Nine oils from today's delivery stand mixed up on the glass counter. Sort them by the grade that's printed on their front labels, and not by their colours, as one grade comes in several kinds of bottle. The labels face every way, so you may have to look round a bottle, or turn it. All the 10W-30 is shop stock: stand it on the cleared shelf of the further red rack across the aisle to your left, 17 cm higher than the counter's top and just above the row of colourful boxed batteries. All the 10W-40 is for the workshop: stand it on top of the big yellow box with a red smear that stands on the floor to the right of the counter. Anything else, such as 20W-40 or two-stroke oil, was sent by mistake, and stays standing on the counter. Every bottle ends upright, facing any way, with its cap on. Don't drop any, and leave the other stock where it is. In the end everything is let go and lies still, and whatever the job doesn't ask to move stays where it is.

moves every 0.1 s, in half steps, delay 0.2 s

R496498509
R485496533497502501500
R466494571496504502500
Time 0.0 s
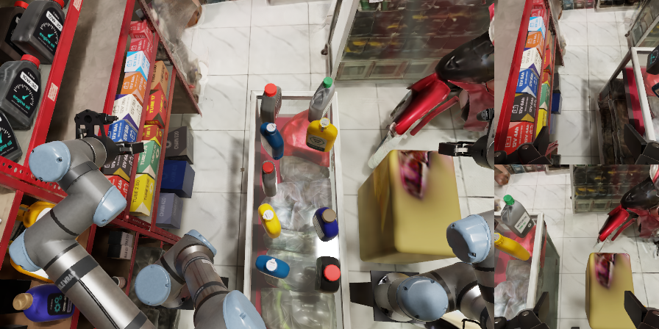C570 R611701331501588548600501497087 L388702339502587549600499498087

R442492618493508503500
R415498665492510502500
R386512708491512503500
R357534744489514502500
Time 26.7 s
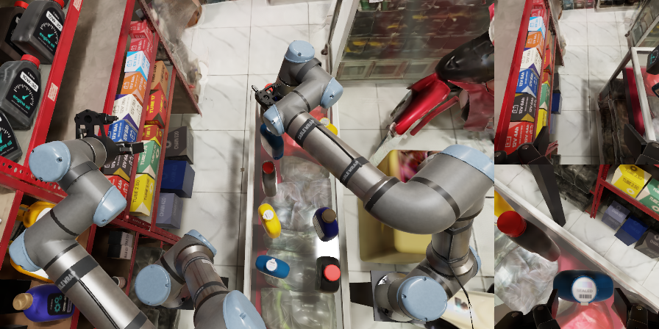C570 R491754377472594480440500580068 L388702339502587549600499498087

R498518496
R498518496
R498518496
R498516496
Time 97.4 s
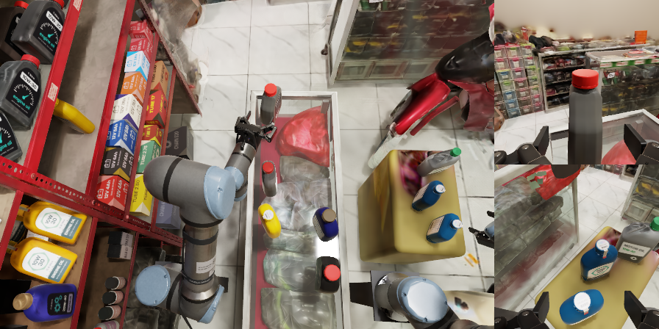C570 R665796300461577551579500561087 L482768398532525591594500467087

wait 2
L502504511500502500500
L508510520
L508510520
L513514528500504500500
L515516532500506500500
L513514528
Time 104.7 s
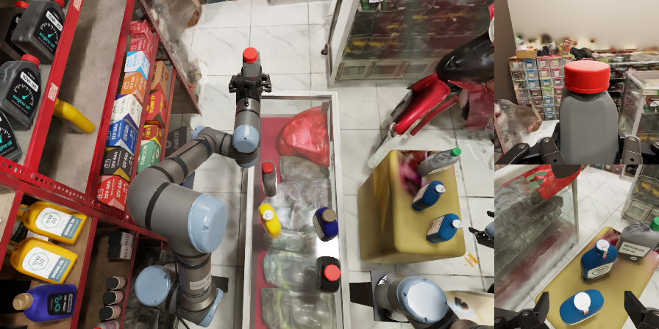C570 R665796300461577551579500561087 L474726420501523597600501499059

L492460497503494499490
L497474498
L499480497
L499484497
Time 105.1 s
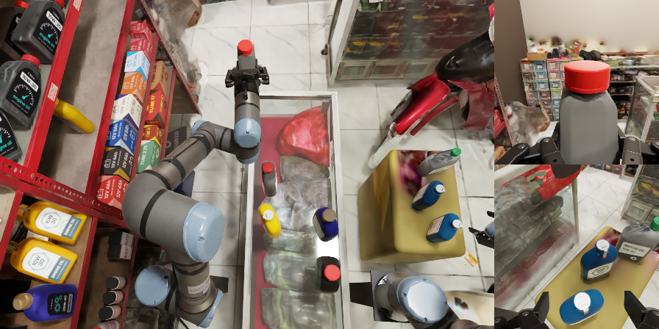C570 R665796300461577551579500561087 L472720421497523597600501503059

L501486496
L499490497
L501494498
hold
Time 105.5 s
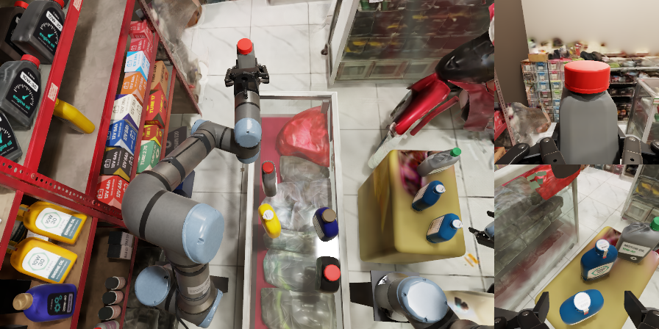C570 R665796300461577551579500561087 L472718420496522597600500504059

hold
hold
hold
hold
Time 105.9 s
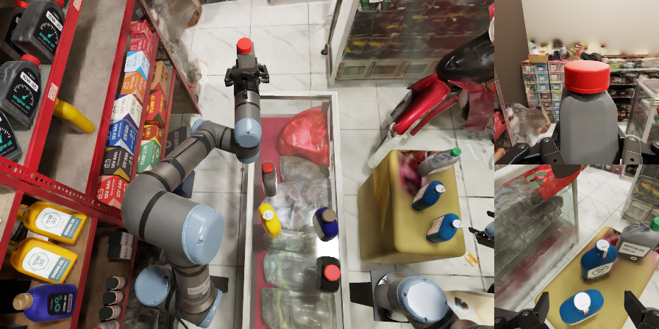C570 R665796300461577551579500561087 L472717420496522598600500504059

L484504509500496500490
L442508536498482499490
L376512569498462499490
L296518601497436498490
L221520620496414499490
L261516597497426501490
L215516590499414502490
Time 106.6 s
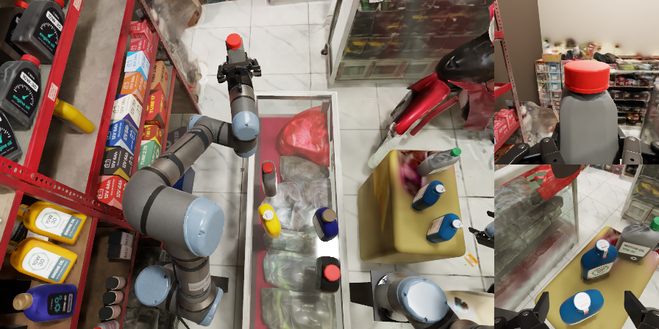C570 R665796300461577551579500561087 L456718429479522595598499521059

L287512559499436502490
L236512551501420503490
L299510533502440501490
L247508525502424504490
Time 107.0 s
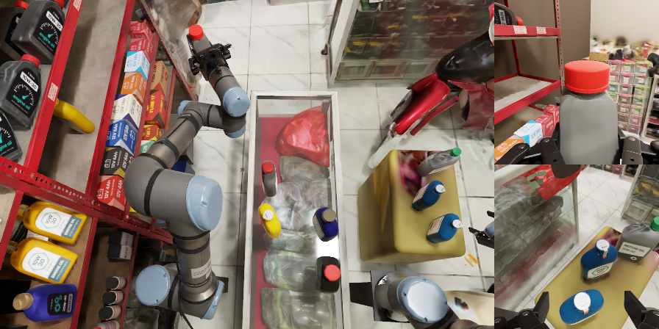C570 R665796300461577551579500561087 L425719439450522584586500551059

L213504507504412505490
L264504500503428507490
L249500482504420508490
L262498470505424511490
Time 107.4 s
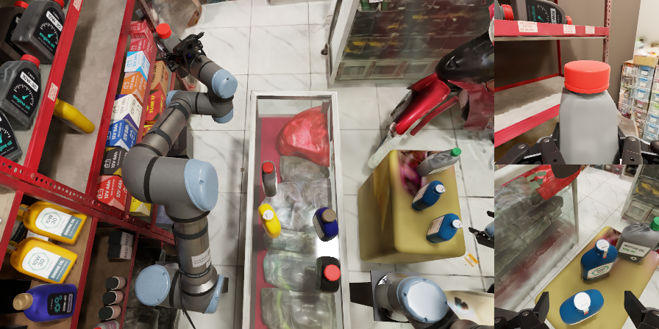C570 R665796300461577551579500561087 L395720442426520564565500576059

L279496462505428511490
L322496464503440509490
L379500472500458507490
L429502481499474504490
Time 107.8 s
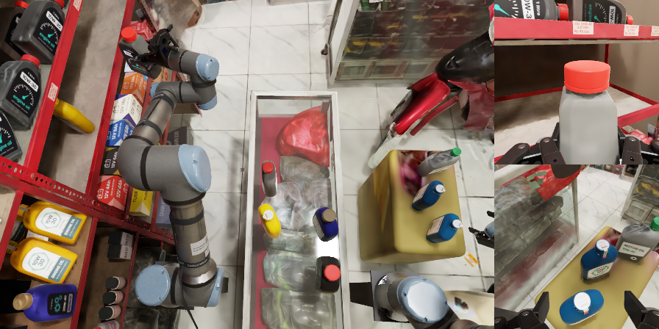C570 R665796300461577551579500561087 L368719438409516539540499592059

L463504490499486502490
L482504495499494502490
L489504498
L493506500
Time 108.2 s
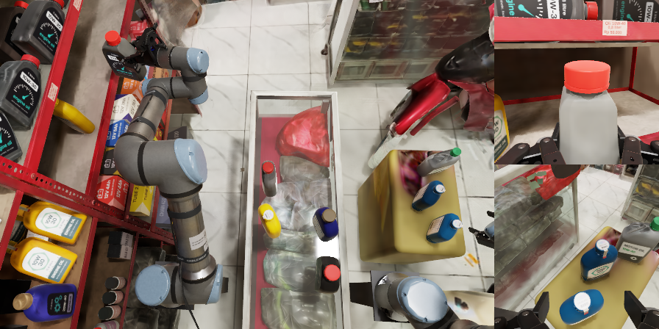C570 R665796300461577551579500561087 L360718436406514530530500595059

L496504499
L497504501
hold
hold
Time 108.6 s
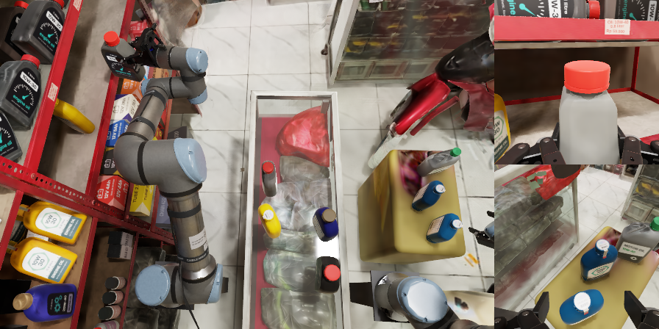C570 R665796300461577551579500561087 L359719436405514529529500596059

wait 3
L491498503
L478500507
L476498508
L467500509
L463500511
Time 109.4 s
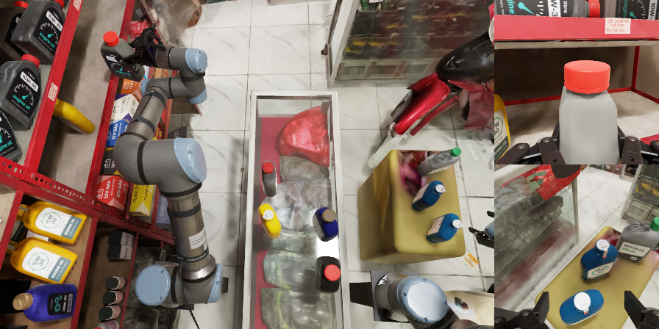C570 R665796300461577551579500561087 L358719436405514529530500596059

L466500511
L462500513
L459500514
L463500511
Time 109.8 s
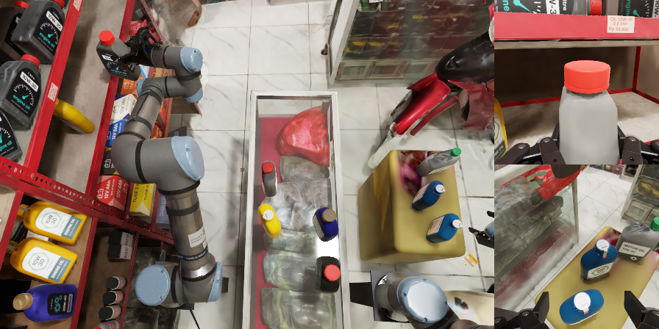C570 R665796300461577551579500561087 L353719438405514529530500596059

L461500512
L459500511
L463500511
L461500512
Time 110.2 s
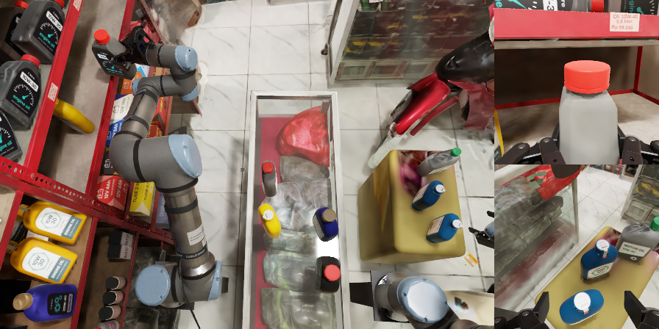C570 R665796300461577551579500561087 L349719439405514529530500596059

L459500514
L463500511
L461500512
L461500512
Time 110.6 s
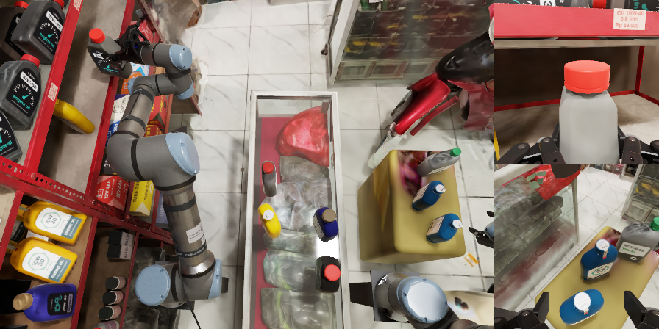C570 R665796300461577551579500561087 L345719441405514529530500596059

L463500511
L461500512
L459502511
L463500511
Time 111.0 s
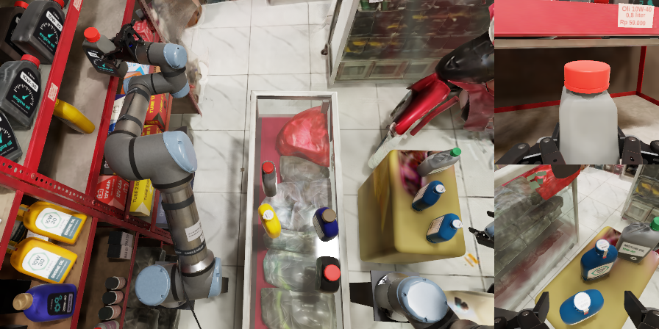C570 R665796300461577551579500561087 L340719442405514529530500596059

L462500510
L461500512
L463500511
L461500512
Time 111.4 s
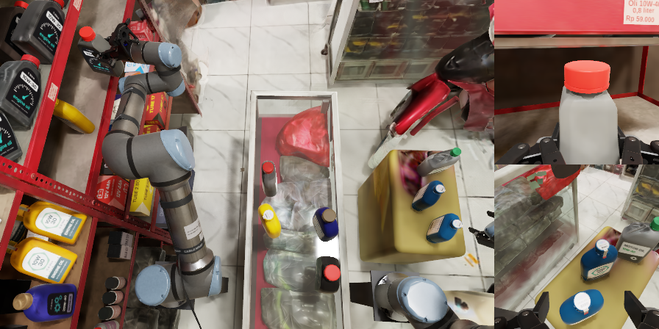C570 R665796300461577551579500561087 L336719443405514529530500596059

L459500514
L463500511
L461500512
L461502512
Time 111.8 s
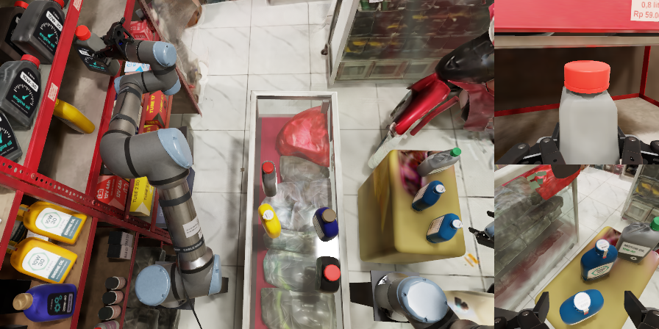C570 R665796300461577551579500561087 L330719445405514529530500596059

L463502511
L461502512
L459500514
L463500511
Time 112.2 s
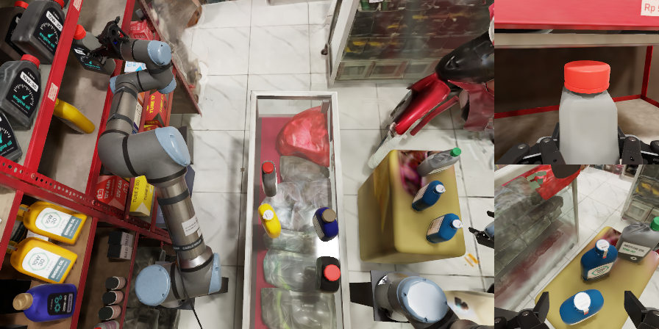C570 R665796300461577551579500561087 L326719446405514529530500596059

L461500512
L461500512
L463500511
L461502512
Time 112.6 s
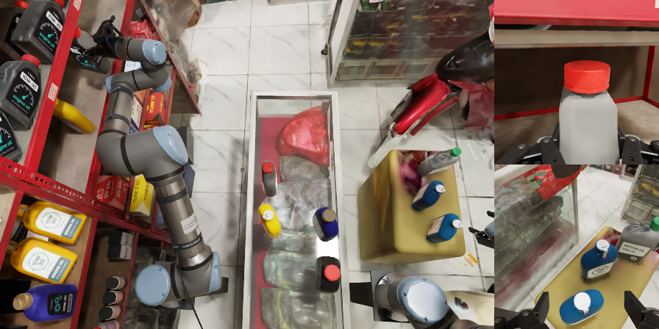C570 R665796300461577551579500561087 L321719448405514529530500596059

L461506512
L464506510
L467516509498500496490
L472524510499500494490
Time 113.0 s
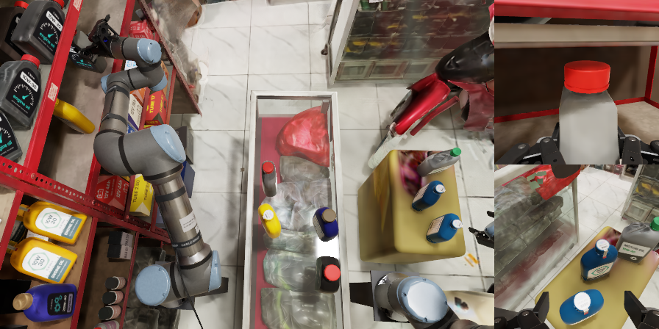C570 R665796300461577551579500561087 L317719449405514529530500596059

L478526507497500493490
L481532507497500493490
L485534504497500493490
L486536503497500493490
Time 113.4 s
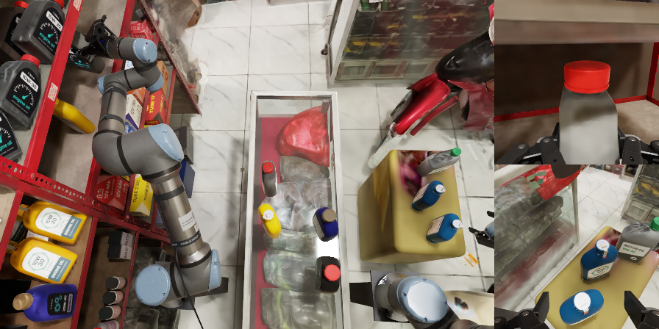C570 R665796300461577551579500561087 L314722450406516529530500596059

L489530502497500493490
L491530503499500494490
L492528502499500494490
L493526503
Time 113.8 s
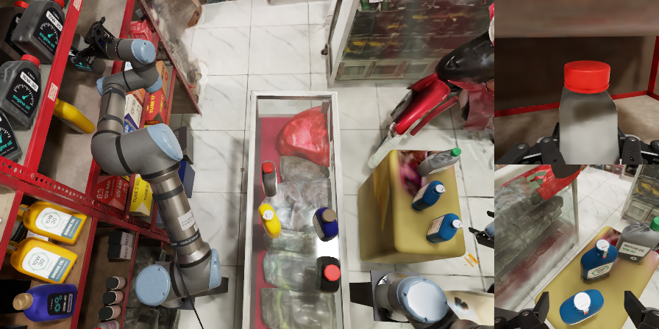C570 R665796300461577551579500561087 L312725450406519529530500596059

L493528503499500494490
L493524503
L494524501498500496490
L494522501
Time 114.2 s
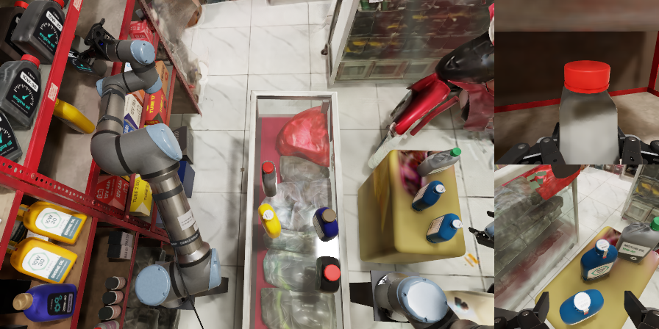C570 R665796300461577551579500561087 L311728451407521529530500596059

L494520501498500496490
L494520501
L496518499
L496516499
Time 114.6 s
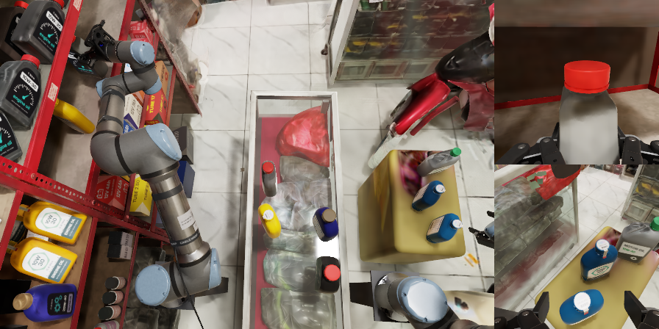C570 R665796300461577551579500561087 L311730451407522529530500596059

L497516501498500496490
L497514501
L497512501
L497510501
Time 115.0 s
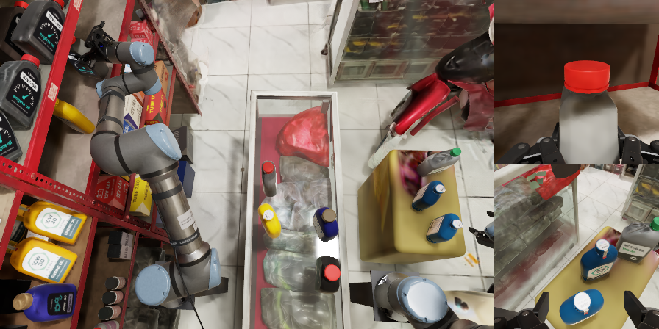C570 R665796300461577551579500561087 L310732451407523529530500596059

L498508499
L498508499
L498510499
L498510499
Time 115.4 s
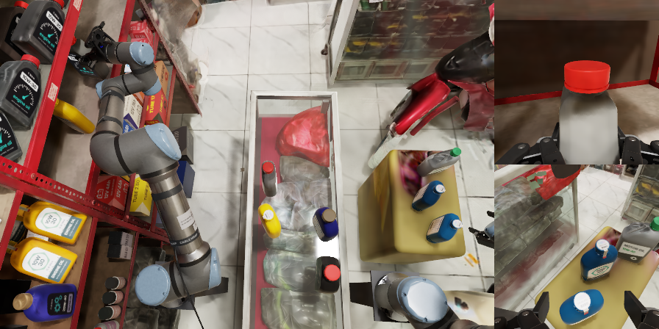C570 R665796300461577551579500561087 L310733451407524529530500596059

L498512499
L500512500
L500512500
L500510500
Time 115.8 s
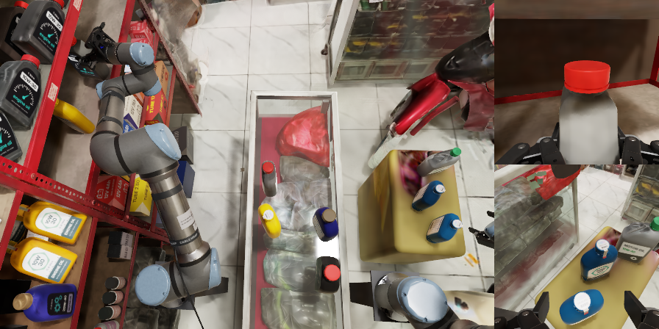C570 R665796300461577551579500561087 L310734451407524529530500596059

L500508500
L500508500
L500508500
L500508500
